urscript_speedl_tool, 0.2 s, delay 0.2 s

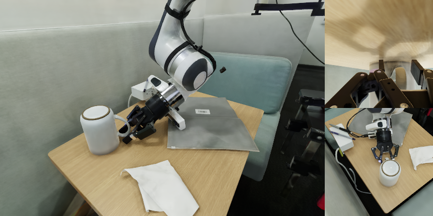R -121 338 384, -76 55 -36, 43 0 -90, 45. Camera 353, 0 52 85, 100 0 0

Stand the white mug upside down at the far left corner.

speedl(in_tool([-0.001, 0.002, -0.002, 0.00, 0.00, 0.00]), a=5)
rq_move(125)
